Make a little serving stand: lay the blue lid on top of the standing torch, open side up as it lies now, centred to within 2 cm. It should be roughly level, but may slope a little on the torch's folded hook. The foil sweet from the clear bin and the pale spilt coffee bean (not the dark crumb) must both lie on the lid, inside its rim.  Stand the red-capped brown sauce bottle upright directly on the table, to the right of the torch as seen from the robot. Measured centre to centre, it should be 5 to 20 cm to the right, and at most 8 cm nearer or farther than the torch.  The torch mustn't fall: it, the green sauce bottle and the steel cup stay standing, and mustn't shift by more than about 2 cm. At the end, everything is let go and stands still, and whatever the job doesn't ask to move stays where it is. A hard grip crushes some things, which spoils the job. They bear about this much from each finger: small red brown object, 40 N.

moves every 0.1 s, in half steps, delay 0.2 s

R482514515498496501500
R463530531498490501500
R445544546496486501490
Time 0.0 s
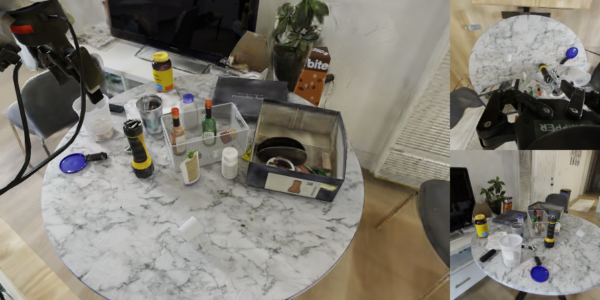C544 R433575365509598515417499556088e355505259

R434554557496484501490
R431558562498486501492
R447544547501490502500
R449544547501492502494
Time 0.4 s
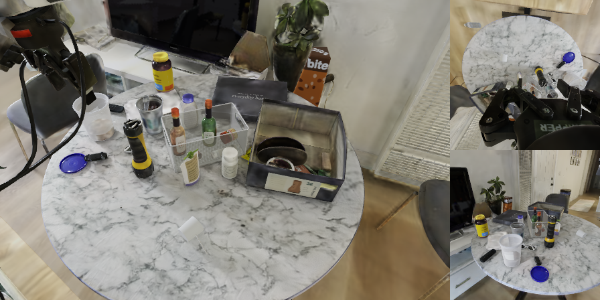C544 R426580370508599513413501550078e357504260

R446546550499490503494
R437552555499488503495
R448542545499492503500
R447544547499492503493
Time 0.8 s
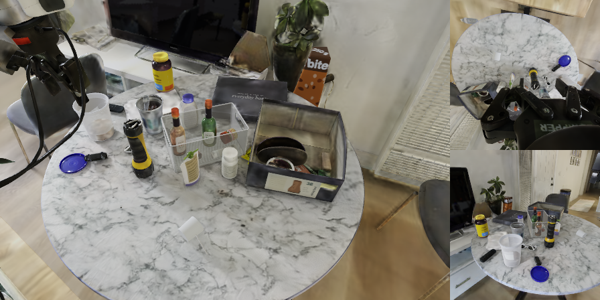C544 R419586377507599512410502543072e360501263

R444546551500490504493
R436550556500488504495
R447542547500492504500
R445542548499492503494
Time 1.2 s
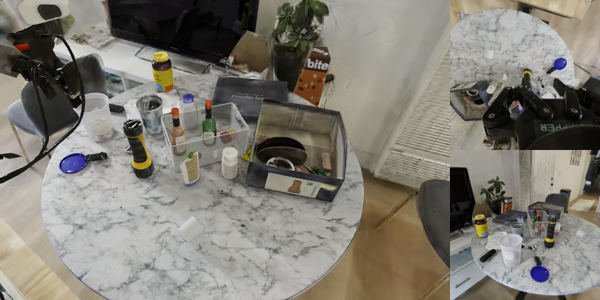C544 R411593383506599510407502537065e364498268

R443542553499490503494
R435546561499488503494
R447536552500492504500
R446538554498490505494
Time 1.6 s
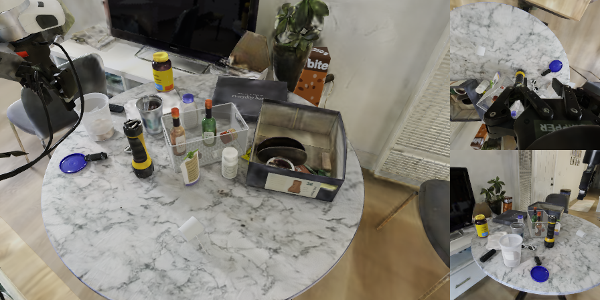C544 R404599389506599509405503531059e367495275

R443540558498490505494
R435544565498488505494
R446536554498492505500
R444540555498492505494
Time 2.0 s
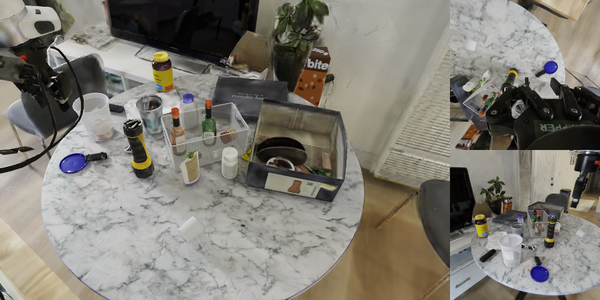C544 R396605395505600508403503524052e371493283

R443542558498490505494
R434546563497488503495
R447536552499490503500
R448540556498490501494
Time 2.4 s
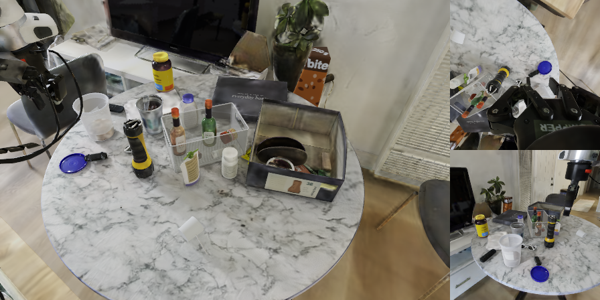C544 R388612402503600506402502518046e374492293

R451544557498490501494
R444550562496488500494
R453542552496490501500
R452548554496490501495
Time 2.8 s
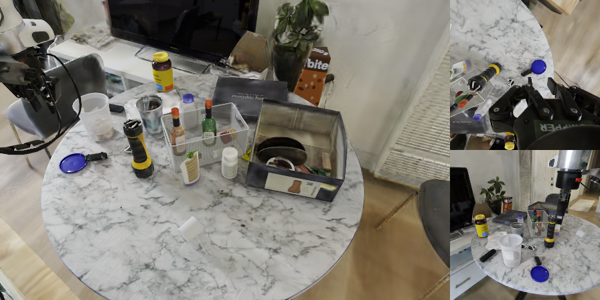C544 R381618408502600505401501511040e377492303

R453552558498490501495
R447560563498490501500
R455548551498492501500
R458556552499492503496
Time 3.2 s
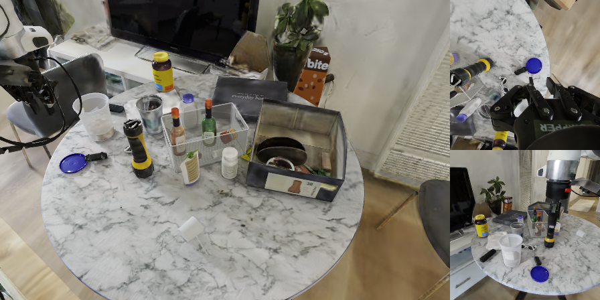C544 R374625415501600502400501505035e380494314

R458560554499492503500
R455568557498492501500
R463556548
R469564548499496503500
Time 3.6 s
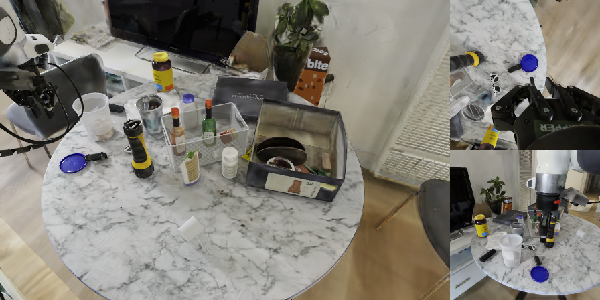C544 R368633421501600501400501499031e384497326

R475572548
R478582551500496500500
R484568542
R489574540
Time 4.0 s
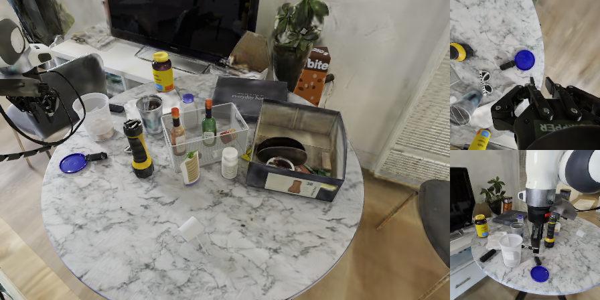C544 R364642426500600500400500496031e387503337

R498580539
R502588540
R501572532
R499572530
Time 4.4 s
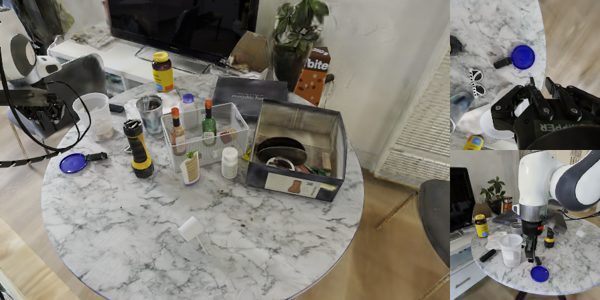C544 R362653430500600499400500494031e388510346

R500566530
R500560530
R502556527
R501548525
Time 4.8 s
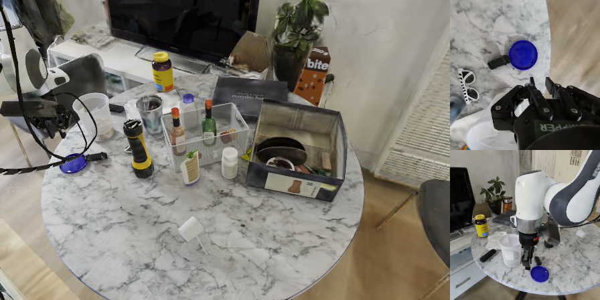C544 R362664432499600499400499494031e389517354

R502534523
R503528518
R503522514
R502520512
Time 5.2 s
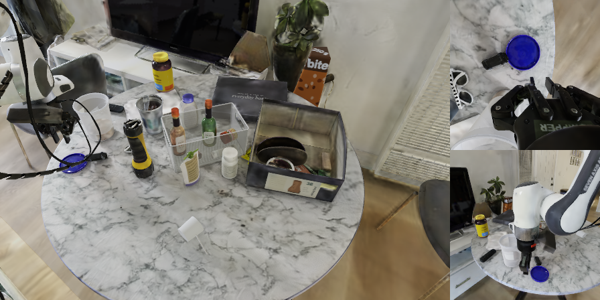C544 R362670435499600498400499495031e389522358

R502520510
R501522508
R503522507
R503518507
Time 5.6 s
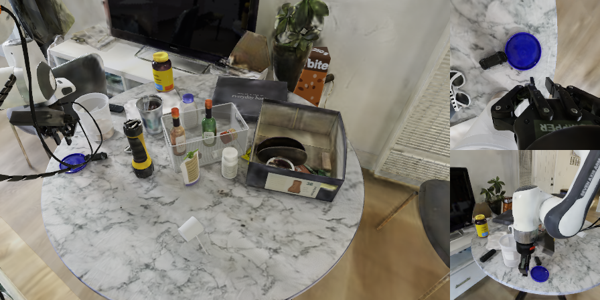C544 R362673435499600499400499495031e389524360

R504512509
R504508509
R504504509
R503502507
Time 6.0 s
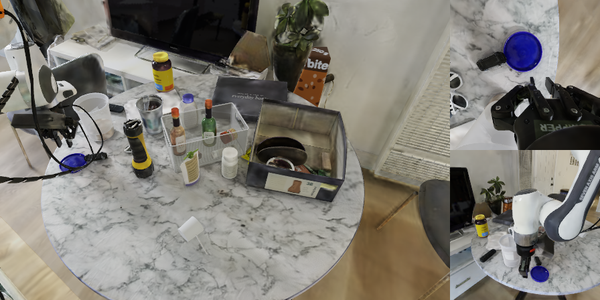C544 R362675435499600498400499495031e389525361

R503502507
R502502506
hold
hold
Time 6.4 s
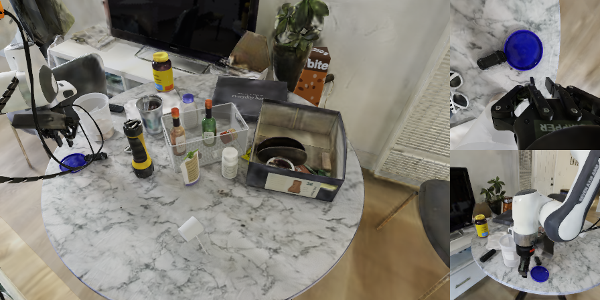C544 R362676436500600499400500495031e388526361

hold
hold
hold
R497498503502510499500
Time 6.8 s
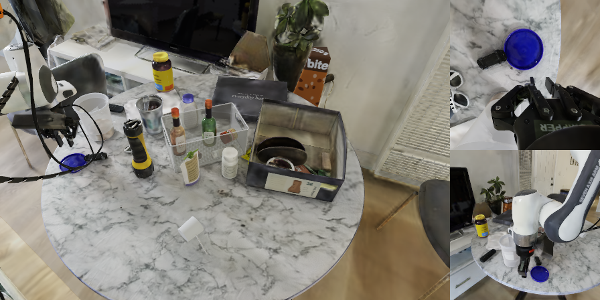C544 R362676436500600500400500495031e388526362

R495494508502518499500
R491490516504532499500
R487486522506540498500
R486484525506548500500
R485482523506552500500
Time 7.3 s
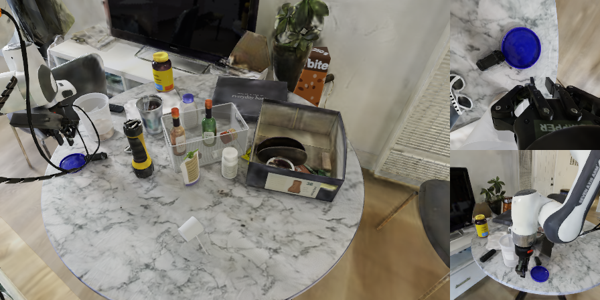C544 R362675438501600502400501506031e386526362

R485482523506554500500
R487480522506554500500
R489482521506554500500
R489482521504554500500
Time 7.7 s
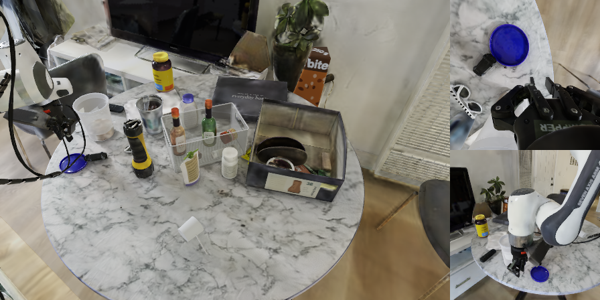C544 R360674442504600506405502530031e382526362

R491484522504554499500
R494488524504554499500
R496494523501554497500
R498500522499556498500
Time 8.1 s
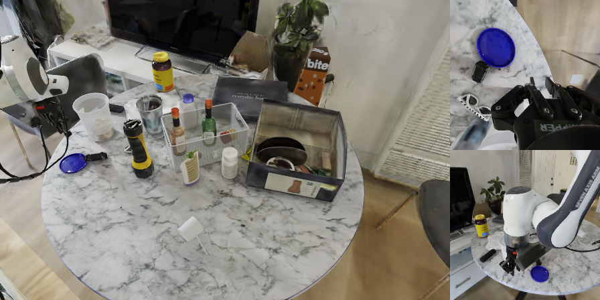C544 R359672447507599509416501554031e376526362

R500506522497556499500
R500510523497556499500
R503514525497554497500
R503516526497554497500
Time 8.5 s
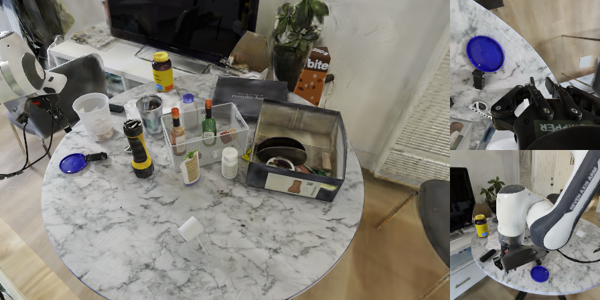C544 R358671452510599510434499575031e371528362

R503518525497552497500
R501518521495548498500
R502518516495540498500
R501514508494528500500
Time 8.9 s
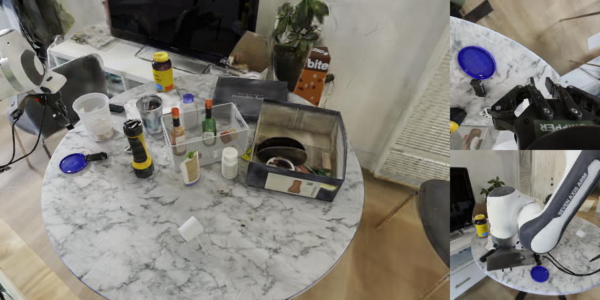C544 R359672457515598509455498589031e367531364

R500514504494526500500
R501512504494526500500
R500512504494528500500
R500512504494528500500
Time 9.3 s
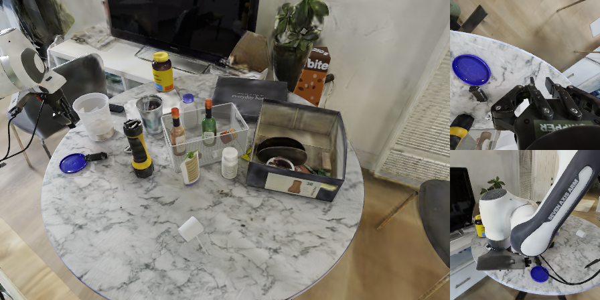C544 R360673460518598508469498595031e364535365

R497512499494522502500
R496510495493514503500
R496510489493508503500
R497508486491506504500
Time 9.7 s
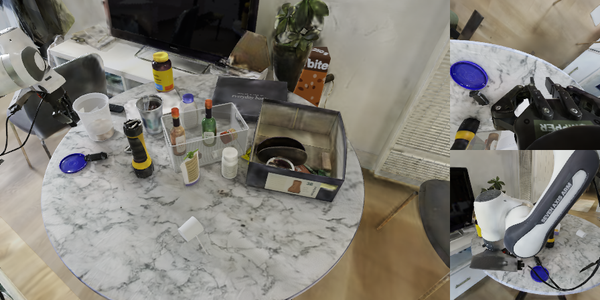C544 R360673463519598507479497598031e363537366

R498506484491506504500
R498506484491506504500
R498504488494504502500
R497504493
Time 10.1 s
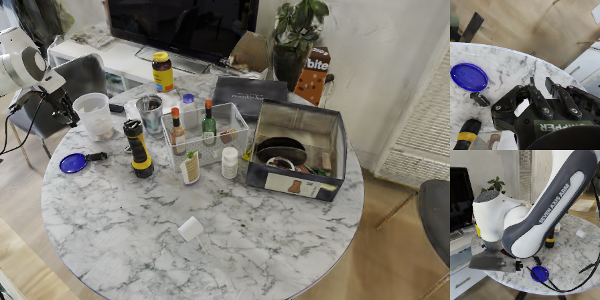C544 R360674463519598505482498598031e363538366

R498502494
hold
hold
hold
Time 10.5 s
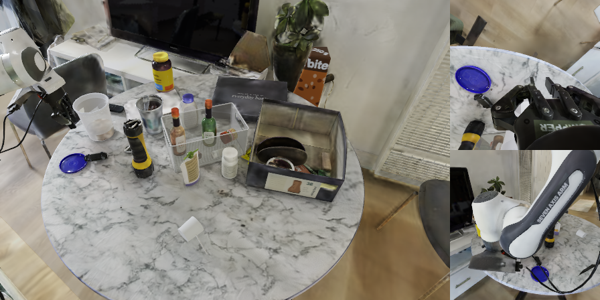C544 R360675461518598503484500599031e363538366

hold
R502504499
R502508499499498503500
R502514499
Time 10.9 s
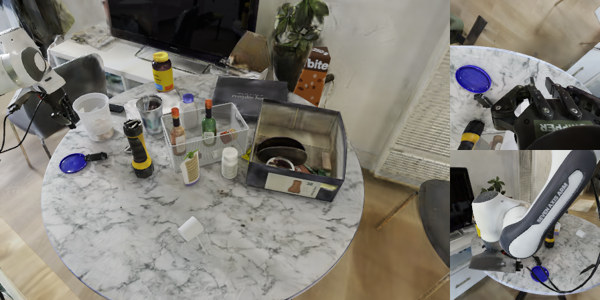C544 R360675461518598503483500599031e363538366

R504518499
R504520500
R503520503
R504522505
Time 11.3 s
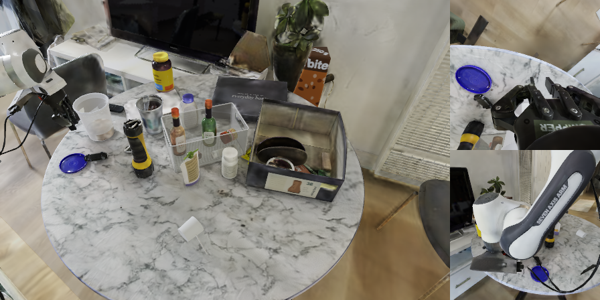C544 R360676460518598502482501598031e363539367

R502516506
R501514508
R499512509504500505500
R500512511504500505500
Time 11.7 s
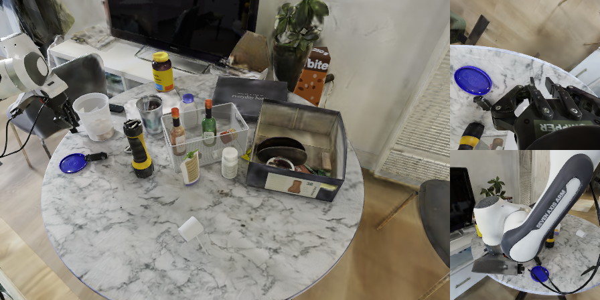C544 R361678460519598501482502598031e363540367

R500514511504500505500
R498514511504500505500
R497516510504500505500
R495516510506500504500
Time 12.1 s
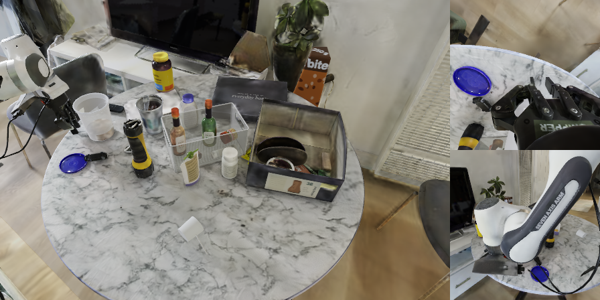C544 R361680460518598501482503598031e363541368

R495516510506500504500
R495516510506500504500
R495514510504500505500
R495514510504500505500
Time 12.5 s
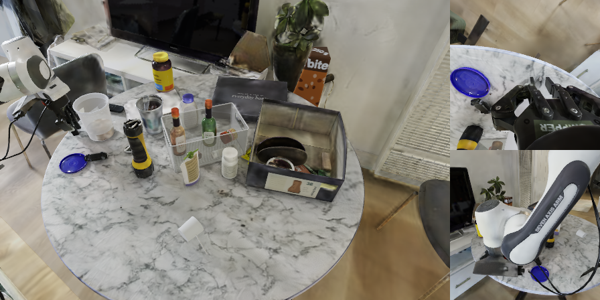C544 R361681460518598501482502598031e363542368

R495514510504500505500
R496516508504500505500
R496518508504500505500
R496522506
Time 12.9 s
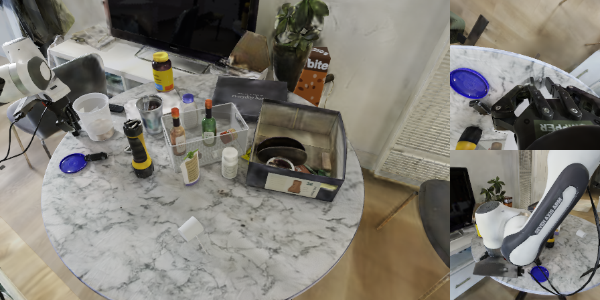C544 R361682460518598501482502598031e362543368

R496524506
R496528506
R500500500500500500500
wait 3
R500500500500500500469
R500500500500500500469
R500500500500500500472
R499502498500500500481
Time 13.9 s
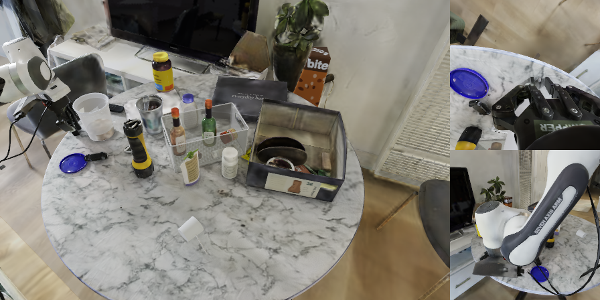C544 R361682460518598501482502598024e362543368

R499502498500500500491
R500502500500500500495
R500500500500500500495
R500500500500500500495
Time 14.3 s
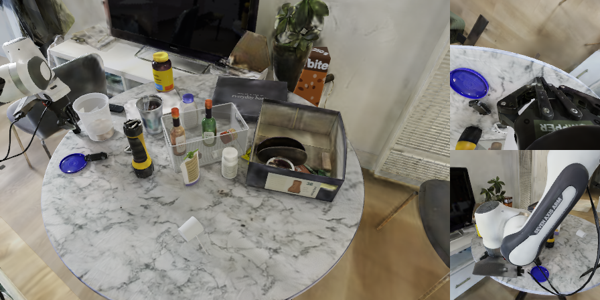C544 R361682460518598501482502598006e362543368

hold
hold
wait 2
R495474498
R490448495
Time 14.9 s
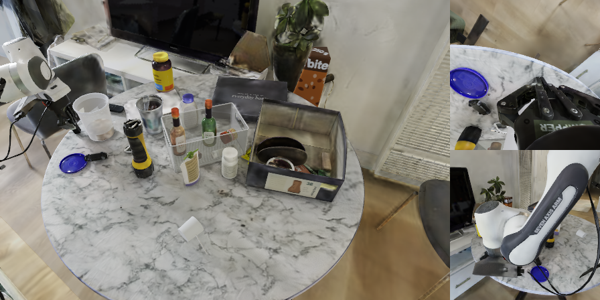C544 R361682460518598501482502598006e363543368

R486434469501512502495
R486426441501520504495
R486430418502526506495
R492444394501532508495
R497456384502538510495
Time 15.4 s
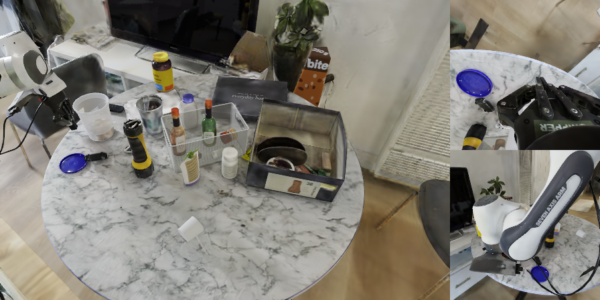C544 R359676459517598501487501599006e363538366

R501466399504534511495
R512472401507538512495
R519474403507544514495
R530476403507550514495
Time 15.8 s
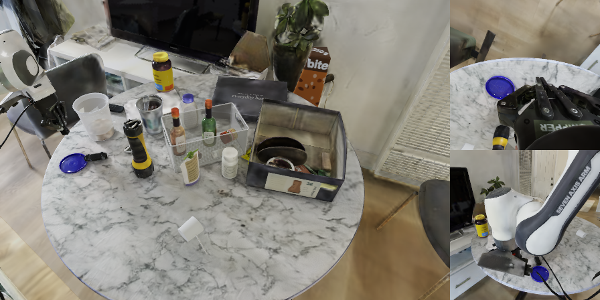C544 R359672446514599498503502600006e364529361

R538476407508552516495
R542480412510554515495
R543484416510552515495
R534484436509540512495
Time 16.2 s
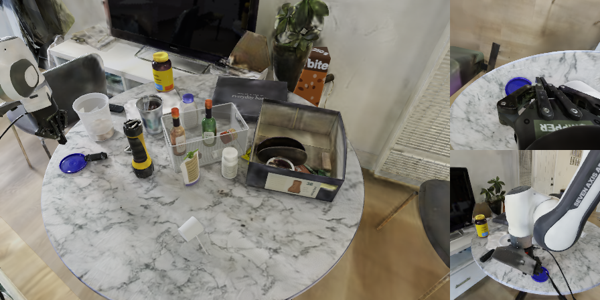C544 R362672434508600496525502597006e366522357

R521498454507528508495
R510508471507520508495
R503516480507514506495
R503520486507512506495
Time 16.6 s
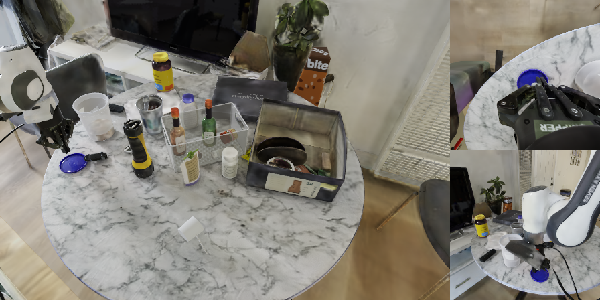C544 R367673426503600497541501591006e369519355

R506522493506510504495
R507520495506510504495
R506520500505508502495
R505518502507506502495
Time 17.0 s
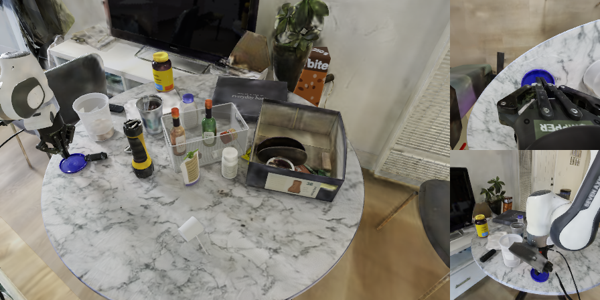C544 R367677423501600497545502589006e369520356

R504518505507506502495
R504516505507506502495
R505510507505506502495
R505504509505506502495
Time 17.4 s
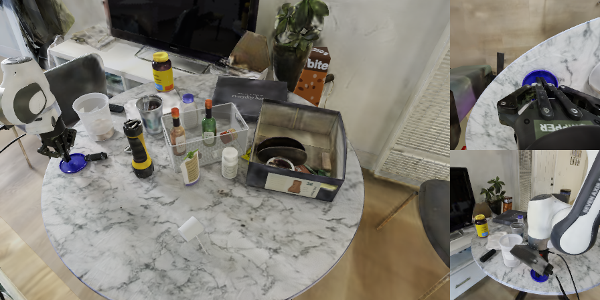C544 R367680422501600497546502589006e369521357

R506500511505506502495
R505498513507504502495
R504498511507504502495
R504498509
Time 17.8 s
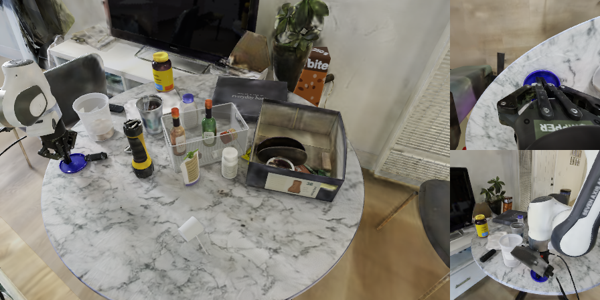C544 R367681422501600497546502589006e369522358

R503500503
hold
R503500497
R503500497
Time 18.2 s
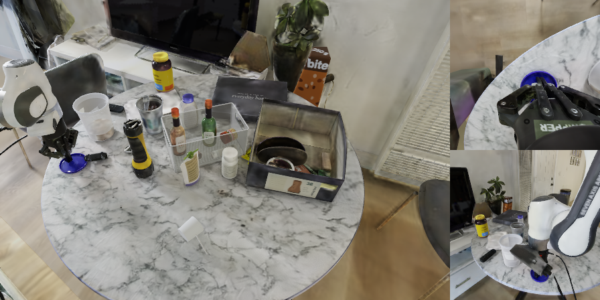C544 R367681424500600500548500588006e369522358

R503498497
R502498495
R503498497
R501498497
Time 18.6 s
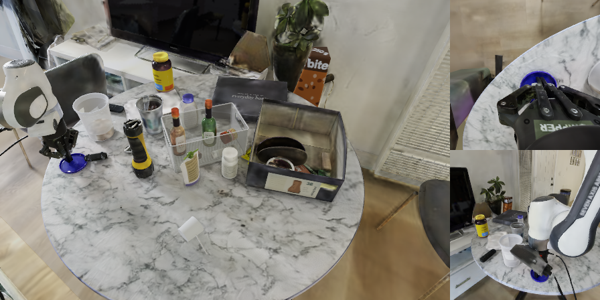C544 R367681423500600500548500588006e369522358

hold
hold
hold
hold
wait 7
